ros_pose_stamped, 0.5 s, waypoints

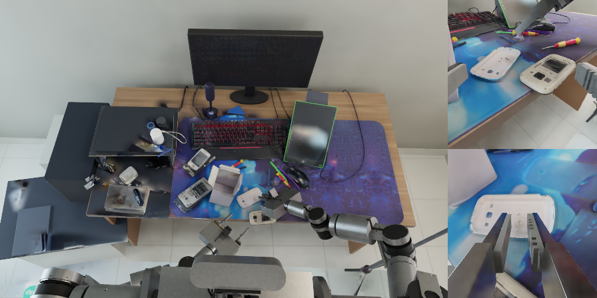R 474 -113 65, 47 59 -66, 63 -75 -22, 13. L 355 -12 77, 74 -62 -25, -64 -77 0, 78. Camera -44 12 1402, 48 3 -87, 4 -100 -1
right_pose: {position: {x: 0.4745, y: -0.1133, z: 0.0645}, orientation: {x: -0.870, y: -0.270, z: -0.341, w: 0.232}}
right_gripper: {position: 0.0126}
left_pose: {position: {x: 0.3548, y: -0.0122, z: 0.0765}, orientation: {x: 0.741, y: -0.270, z: 0.577, w: 0.210}}
left_gripper: {position: 0.0780}

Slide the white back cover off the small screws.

right_pose: {position: {x: 0.5093, y: -0.1209, z: 0.0271}, orientation: {x: -0.901, y: -0.159, z: -0.357, w: 0.191}}
right_gripper: {position: 0.0115}
left_pose: {position: {x: 0.3549, y: -0.0121, z: 0.0765}, orientation: {x: 0.742, y: -0.270, z: 0.577, w: 0.210}}
